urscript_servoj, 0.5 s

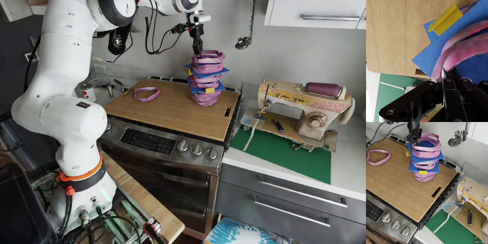R joints 25 32 -21 -70 1 100 70, 705 95 332, 0 -18 -98, 89 44 -8, 4. Camera -78 -518 646, 59 56 -59, 68 -73 -2
servoj([0.4445, 0.5602, -0.3602, -1.2215, 0.0181, 1.7418, 1.2232])
rq_move(242)

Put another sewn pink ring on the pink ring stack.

servoj([0.4480, 0.5375, -0.3525, -1.2669, 0.0147, 1.7706, 1.2255])
rq_move(255)
